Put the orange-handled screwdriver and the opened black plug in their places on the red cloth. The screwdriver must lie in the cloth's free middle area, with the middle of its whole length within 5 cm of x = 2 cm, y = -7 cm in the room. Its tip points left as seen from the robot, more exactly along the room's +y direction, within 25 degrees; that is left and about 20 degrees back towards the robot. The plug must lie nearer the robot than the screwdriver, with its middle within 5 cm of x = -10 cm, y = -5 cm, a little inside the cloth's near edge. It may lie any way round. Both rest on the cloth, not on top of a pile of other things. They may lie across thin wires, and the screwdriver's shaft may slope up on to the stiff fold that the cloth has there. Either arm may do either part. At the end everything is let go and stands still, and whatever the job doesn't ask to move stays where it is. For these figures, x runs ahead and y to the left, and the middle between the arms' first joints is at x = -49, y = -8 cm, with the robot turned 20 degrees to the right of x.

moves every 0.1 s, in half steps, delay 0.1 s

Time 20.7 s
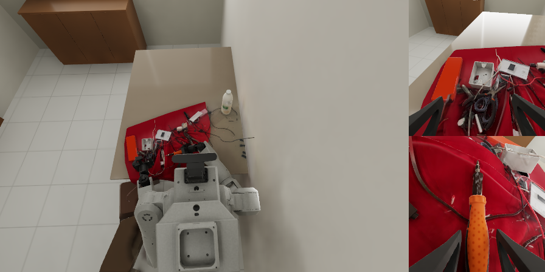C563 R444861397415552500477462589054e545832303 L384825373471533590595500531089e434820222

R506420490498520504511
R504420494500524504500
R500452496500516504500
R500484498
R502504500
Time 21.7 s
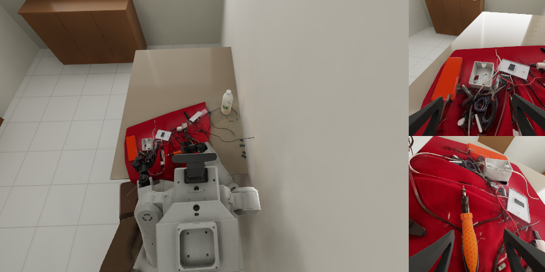C563 R446847396414550511490462592064e546833296 L384825373471533590595500531089e434820222

hold
hold
hold
hold
hold
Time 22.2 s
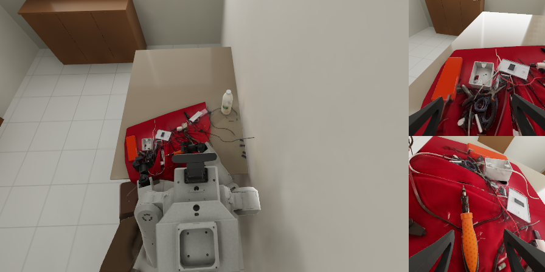C563 R446847396414550511490462592064e546833296 L384825373471533590595500531089e434820222

hold
hold
hold
hold
hold
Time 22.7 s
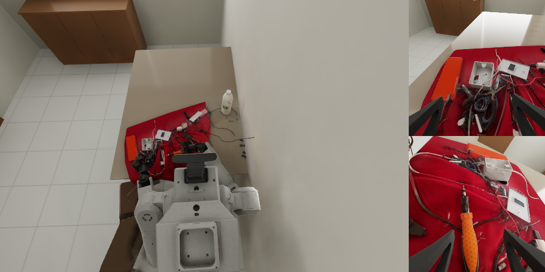C563 R446847396414550511490462592064e546833296 L384825373471533590595500531089e434820222

done
